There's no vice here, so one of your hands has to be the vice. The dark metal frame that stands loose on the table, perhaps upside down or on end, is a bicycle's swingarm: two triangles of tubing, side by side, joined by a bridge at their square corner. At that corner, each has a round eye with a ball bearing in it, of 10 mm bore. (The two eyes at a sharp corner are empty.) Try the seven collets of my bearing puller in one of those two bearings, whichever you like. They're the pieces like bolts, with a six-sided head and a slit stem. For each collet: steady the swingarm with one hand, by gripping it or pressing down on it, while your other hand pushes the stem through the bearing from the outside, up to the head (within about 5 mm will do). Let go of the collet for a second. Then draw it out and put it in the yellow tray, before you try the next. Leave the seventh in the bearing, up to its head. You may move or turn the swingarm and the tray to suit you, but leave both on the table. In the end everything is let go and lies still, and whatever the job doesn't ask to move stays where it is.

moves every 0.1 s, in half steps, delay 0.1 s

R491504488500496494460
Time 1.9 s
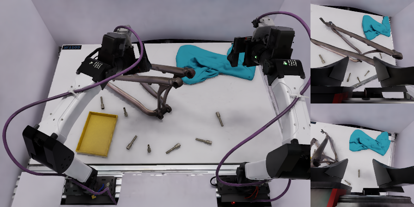C559 R575659399477548585597507522086 L482666392536557573591463483086

R484508477500492485460
R470514456499486473467
R456510439501478463494
R448506427505474453500
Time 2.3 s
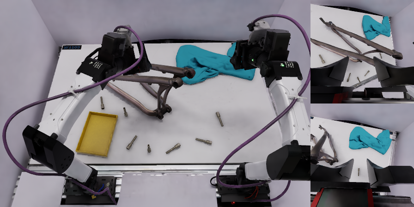C559 R572662396477551583597503526045 L482666392536557573591463483086

R454506423506472449500
R458514424503474448500
R463520427501474446500
R463526429501474446500
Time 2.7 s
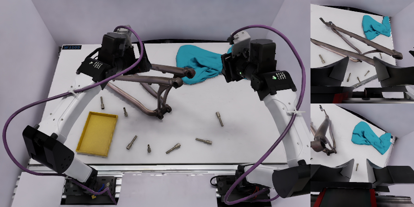C559 R562663385474555580590483541044 L482666392536557573591463483086

R465528428498474445500
R467528428501474446500
R470524431501474446500
R472528433501474446500
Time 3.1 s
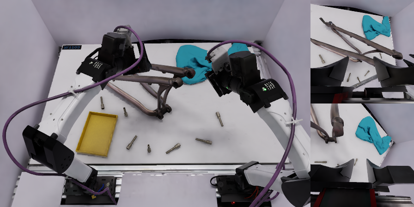C559 R552667373474561575575464556044 L482666392536557573591463483086

R472526437501474446500
R472528439499474449500
R473530441499474449500
R472534445497474449500
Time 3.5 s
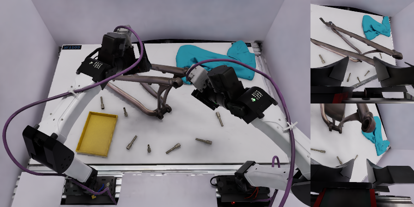C559 R544671363475567570554450568044 L482666392536557573591463483086

R469538450497472447500
R467540453495472448500
R466536457497470449500
R465532459496470453500
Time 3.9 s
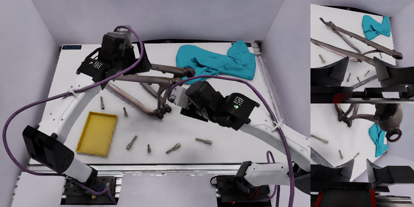C559 R535678354479575563529443577044 L482666392536557573591463483086

R461526462497468455500
R457522468497468457500
R451520471496466460500
R450520474494464460500
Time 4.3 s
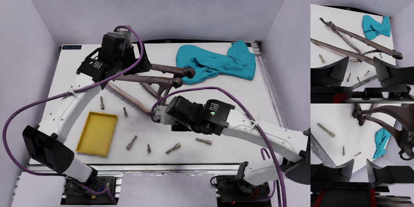C559 R528685347486582555502444583044 L482666392536557573591463483086

R450522474494462460500
R447524472492460461500
R447528470489458464500
R445530471487458464500
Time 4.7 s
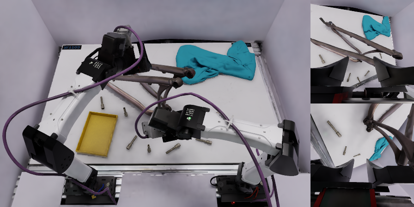C559 R519691343492587549477450584044 L482666392536557573591463483086

R443532469483456465500
R440532468481454466500
R440534468479454466500
R442536467477452467500
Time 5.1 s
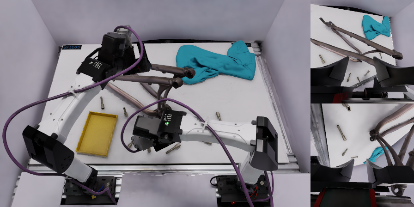C559 R509698340497591542454462580044 L482666392536557573591463483086

R444538465475452467500
R443538463473450468500
R447538464474452470500
R465524470480462476500
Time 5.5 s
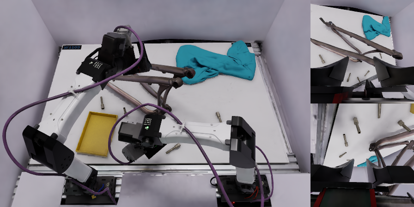C559 R498705336502595532434477572044 L482666392536557573591463483086

R474522472482466478500
R479516474483470482500
R477514475483470484500
R481516476485474483500
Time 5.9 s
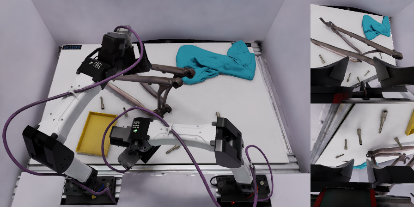C559 R492710334505597526423487563044 L482666392536557573591463483086

R491510480488478485500
R493506481488482486500
R496506483491484488500
R497508482491486488500
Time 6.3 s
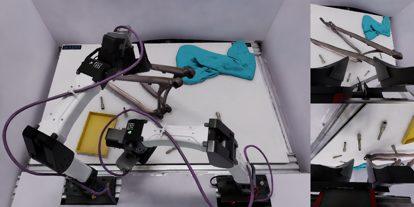C559 R489712333507597522418493557044 L482666392536557573591463483086

R497510482491486488500
R495510481491486488500
R497506482491488490500
R500502484494490491500
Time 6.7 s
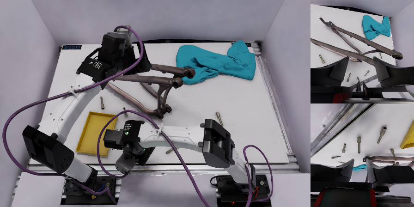C559 R488715332508598520416496554044 L482666392536557573591463483086

R505498486494492491500
R507494486494492493500
R507494488496494493500
R507496488496494493500
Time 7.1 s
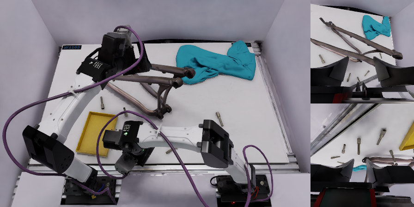C559 R487715332509598520415497552043 L482666392536557573591463483086

R505496488497496495500
R504498491497496495500
R505500495
hold
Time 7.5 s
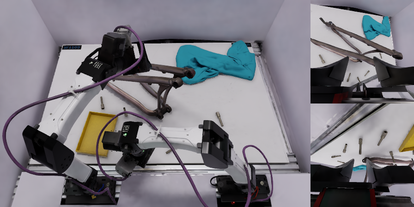C559 R488714330510598518414500550043 L482666392536557573591463483086

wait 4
R499512502
R499522502
R499530502
R499532502
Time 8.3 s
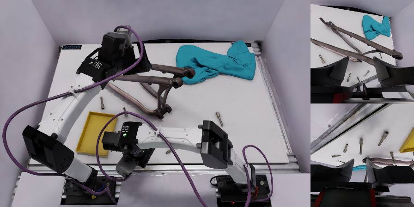C559 R488715330511598518413501550043 L482666392536557573591463483086

R501532504
R499530504
R501532504
R501530504
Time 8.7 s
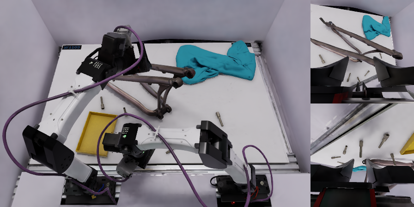C559 R488718330511598518413501550043 L482666392536557573591463483086

R501530504
R501528504
R501524504
R501520504
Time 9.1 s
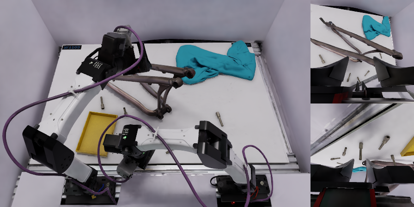C559 R488720330511598518413501550043 L482666392536557573591463483086

R501516504
R503514503
R503514503
R503512503
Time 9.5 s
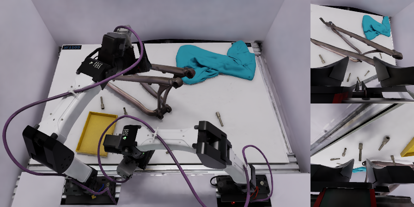C559 R488721330511598518413501550043 L482666392536557573591463483086

R503510503
R503506503
R501504504
hold
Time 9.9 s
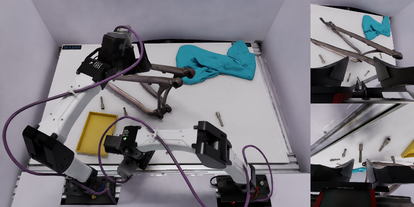C559 R488722330511598518413501550043 L482666392536557573591463483086

hold
hold
R502500500500502500495
R500500500500502500495
R502500500500500500495
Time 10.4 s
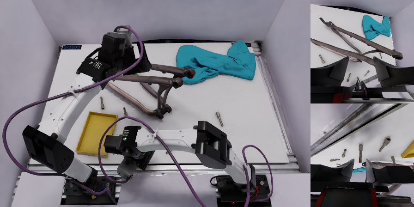C559 R488722330511598518413501550041 L482666392536557573591463483086

R500500500500500500495
R500498500500500502495
R500498500500502502495
R500498500500502502495
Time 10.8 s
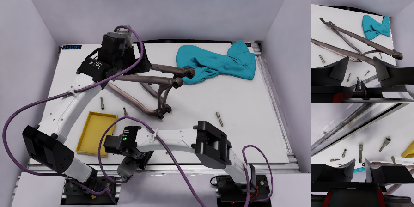C559 R488723330511598518413501550035 L482666392536557573591463483086

R500496500500500502495
R500496500500500502495
R500496500500500502495
R500494500500500502495
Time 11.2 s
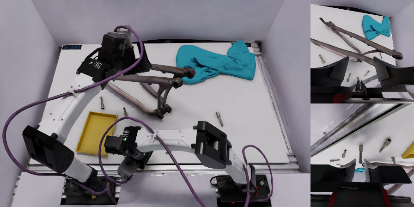C559 R488723330511598518413501550029 L482666392536557573591463483086

R498494500500500502495
R500494500500500502495
R500494500500500502495
R500494500500500500495
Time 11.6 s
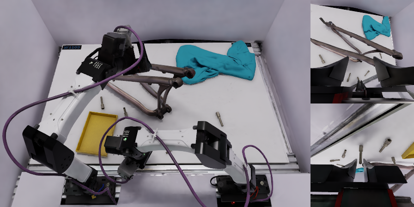C559 R488723330511598518413501550022 L482666392536557573591463483086

R498494500500500502495
R498492500500500502495
R498492500500500502495
R498494500500502502495
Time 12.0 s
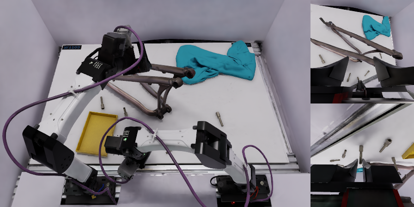C559 R488724330512598518413501550016 L482666392536557573591463483086

R498494500500500502495
R498494500500500502495
R498494500500500502495
R498494500500500500495
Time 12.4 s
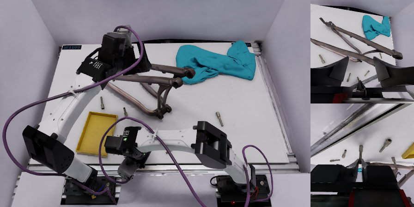C559 R488723330511598518413501550010 L482666392536557573591463483086

R498496500500500500495
R498496500500500500495
R498496500500500500495
R501494506487500507508
R507494513475500515500
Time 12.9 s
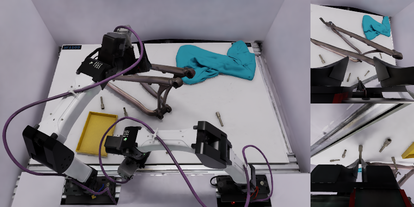C559 R488723330511598518413501550009 L482666392536557573591463483086

R511494518464500522500
R515498525457500525500
R511508520453496526500
R505520511449492527500
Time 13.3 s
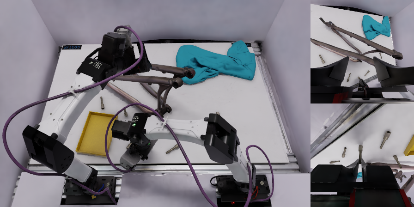C559 R491720335502600503415500553009 L482666392536557573591463483086

R503526505453490526500
R501526504457490525500
R501526504471490518500
R501526506486490510500
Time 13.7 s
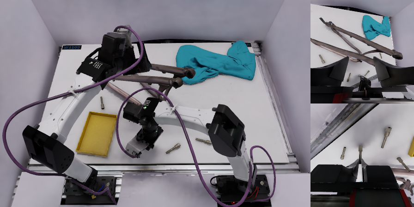C559 R493722339492598484416502553009 L482666392536557573591463483086

R504530507502490501500
R507536513513492493500
R511540518522494488500
R514544521527496485500
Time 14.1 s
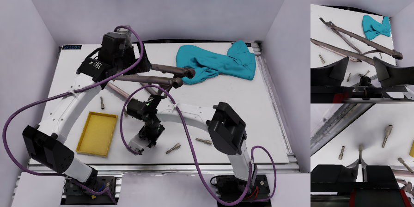C559 R494723341490598483415501552009 L482666392536557573591463483086

R516554523532496479500
R516560523532498479500
R511556518524500481500
R510558514520500482500
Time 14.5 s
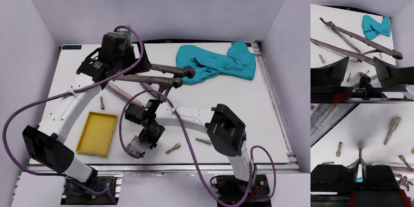C559 R496725344497600496413499550009 L482666392536557573591463483086

R509560510516502483500
R511566510516502483500
R512570507514502484500
R512572505511502485500
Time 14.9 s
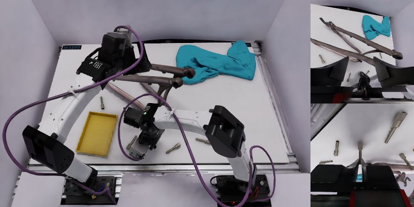C559 R496726346500600505413498550009 L482666392536557573591463483086

R509568502507502488500
R508564498503500489500
R507562494499500490500
R506558492498500490500
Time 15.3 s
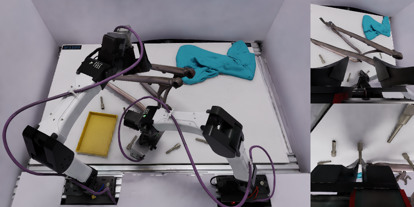C559 R497729347502600509414497550009 L482666392536557573591463483086

R506558490498500490500
R506556490498500490500
R506554490498500490500
R506554490498500490500
R506554490498500492500
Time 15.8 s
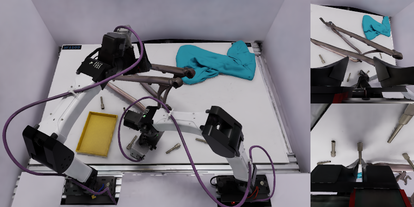C559 R497729348503599510414497550009 L482666392536557573591463483086

R506550490498500492500
R506530490497500495500
R501506496
R500496500
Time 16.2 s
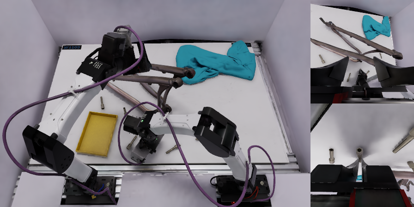C559 R497736346506599509414500550009 L482666392536557573591463483086

R500496500
R500496500
R500496500
R500496500
R500496500
R500496500
R500496500
R500496498
R500496498
R500496500500500500521
R500496500500500500521
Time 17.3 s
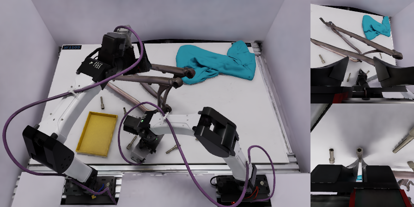C559 R497736346506599509414501550011 L482666392536557573591463483086

R500496500500500500516
R499496504
R499494504
R498494507
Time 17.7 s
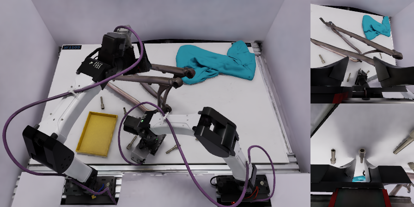C559 R498737345506600507414502550029 L482666392536557573591463483086

R497494505
R498490507
R499484504
R501474504
R500466502
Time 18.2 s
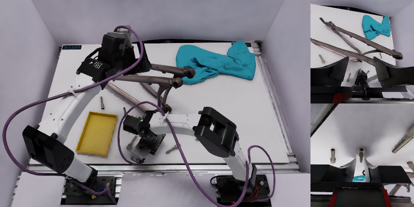C559 R497736346506600508414501550029 L482666392536557573591463483086

R505456503502500501513
R509448502502502501513
R529438501503512503510
R546426501506522507500
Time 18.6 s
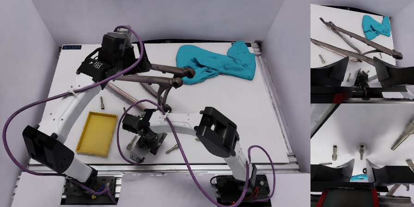C559 R498732346507599507414503551041 L482666392536557573591463483086

R570432499506534509500
R594446497506544509500
R587472494503538503500
R588484490503540503500
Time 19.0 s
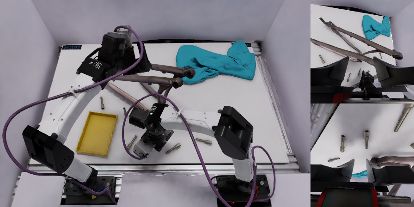C559 R506722345503600509421496562041 L482666392536557573591463483086

R583488487504542507500
R575494487503538505500
R574490491505542511500
R574490491505544513500
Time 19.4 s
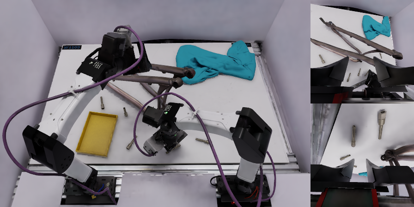C559 R518720343503600509433495575041 L482666392536557573591463483086

R570500490502538510500
R573502487501540512500
R573506487501542512500
R566514485499536511500
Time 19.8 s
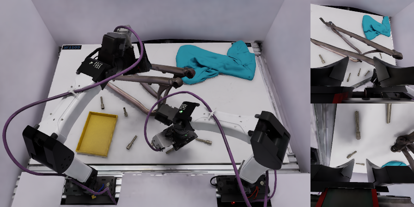C559 R529718342501599510449491585041 L482666392536557573591463483086

R568516485497540513500
R568520485496542516500
R555522488497534513500
R555524490496536516500
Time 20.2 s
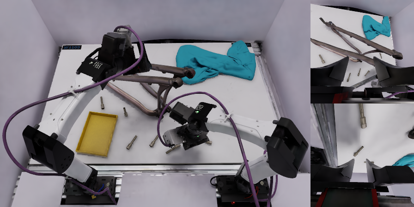C559 R541719340499600509467491594041 L482666392536557573591463483086

R548526494494536518500
R539528492494530516500
R538528494492532517500
R526526496492526517500
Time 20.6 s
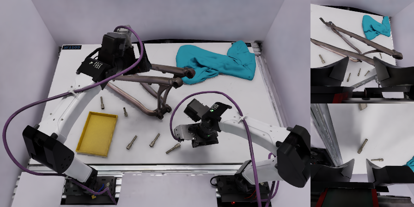C559 R550721339495600507484492598041 L482666392536557573591463483086

R526530496492526517500
R522524496493522514500
R512524497495516514500
R506524499497514511500
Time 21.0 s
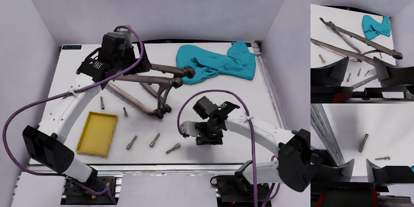C559 R555723339491599505497495600041 L482666392536557573591463483086

R508526498497512511500
R508526498497512511500
R508526498497512511500
R508526498497512511500
